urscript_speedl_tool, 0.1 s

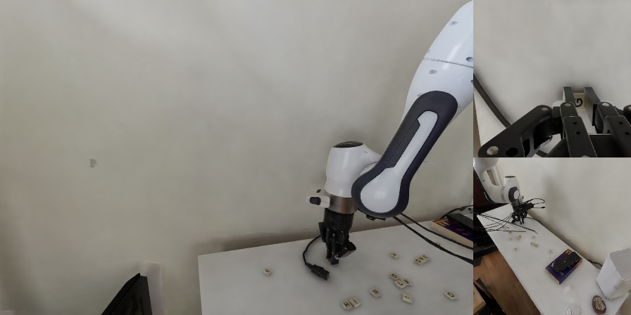R 281 481 560, 0 100 0, 25 0 -97, 18. Camera 494, 0 29 96, 100 0 0

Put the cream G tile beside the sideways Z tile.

speedl(in_tool([0.002, 0.006, -0.069, 0.02, -0.03, 0.01]), a=5)
rq_move(254)
